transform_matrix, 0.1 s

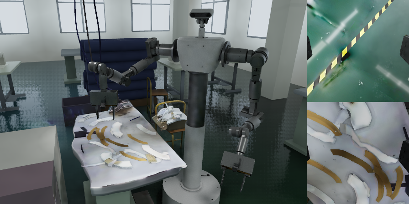R 624 -371 284, 0 -1 -100, 47 -88 0, 94. L 538 419 25, 71 -1 -70, 0 -100 1, 94. Base. Head 0 34. Camera 1619 584 877, -80 -49 -34, -52 86 0
right matrix: 0.883 0.470 -0.001 0.624 0.470 -0.883 -0.006 -0.371 -0.003 0.005 -1.000 0.284; gripper: 0.094
left matrix: 0.705 -0.003 0.710 0.538 0.003 -1.000 -0.006 0.419 0.710 0.006 -0.705 0.025; gripper: 0.094
base: 0.000 0.000 0.000
head: 0.000 0.588

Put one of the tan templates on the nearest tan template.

right matrix: 0.882 0.471 -0.001 0.624 0.471 -0.882 -0.004 -0.371 -0.002 0.003 -1.000 0.284
left matrix: 0.706 -0.004 0.709 0.538 0.002 -1.000 -0.007 0.419 0.709 0.006 -0.706 0.025
base: 0.009 0.001 0.014
